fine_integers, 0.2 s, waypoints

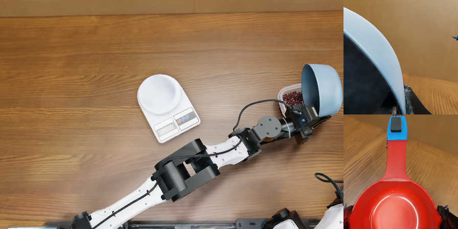R 150 -508 185, 41 -72 -56, -87 -50 1, 64. L 297 -400 147, 23 -96 17, -97 -21 10, 4. Camera 40 11 904, 34 1 -94, -1 -100 -2
15008,-50791,18499,21044,-12084,11067,6443,29674,-39998,14674,12643,-8994,13870,445

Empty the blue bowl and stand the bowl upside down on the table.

14990,-50763,18495,21003,-11995,11195,2370,27901,-37118,19862,13080,-7925,11989,0
